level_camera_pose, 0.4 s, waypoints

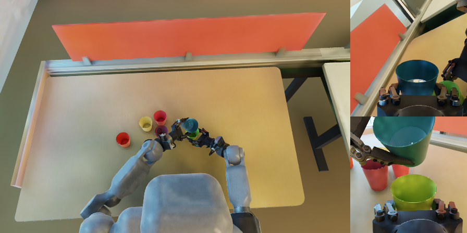R 74 1315 516, -69 47 55, 63 1 78, 68. L 67 1204 525, 66 36 65, 36 62 -70, 67. Camera 1375, -1 90 43, 100 1 0
R519829379431547555563501578068 L517801381566536565536562430067

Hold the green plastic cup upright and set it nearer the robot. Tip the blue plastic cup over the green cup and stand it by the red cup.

R519829378432547555563500578026 L518801383566536566519577439026
